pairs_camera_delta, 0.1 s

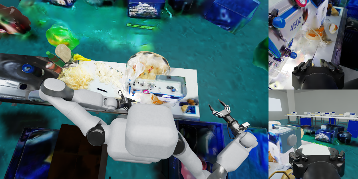R 602 97 965, -39 -76 52, 91 -39 13, 88. L 16 120 1109, 62 6 78, 27 92 -29, 26. Camera 1155, 1 -32 -95

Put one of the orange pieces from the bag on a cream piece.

R: grip=+1 | L: position x=+54 y=+5 z=-2 rotation rx=-1.0 ry=-1.7 rz=-3.3 grip=+1
